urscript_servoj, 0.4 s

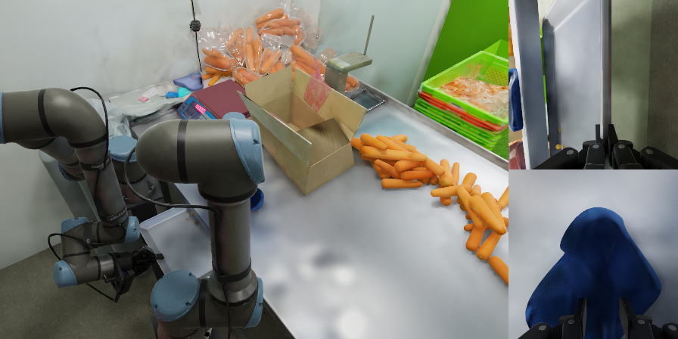R joints -26 -101 -120 -48 91 104, 325 76 57, 0 -1 -100, -64 -77 1, 37. L joints -196 -123 -137 -46 141 -43, -5 4 -62, 85 12 -52, -51 -8 -86, 7. Camera -12 -742 991, 33 65 -69, 89 -45 0
servoj([-0.4456, -1.7611, -2.0942, -0.8409, 1.5857, 1.8149]) # right
rq_move(148) # right
servoj([-3.4148, -2.1528, -2.3868, -0.8081, 2.4669, -0.7490]) # left
rq_move(236) # left

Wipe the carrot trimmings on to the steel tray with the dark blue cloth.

servoj([-0.4985, -1.6104, -2.0825, -0.9974, 1.5919, 1.7618]) # right
rq_move(86) # right
rq_move(255) # left
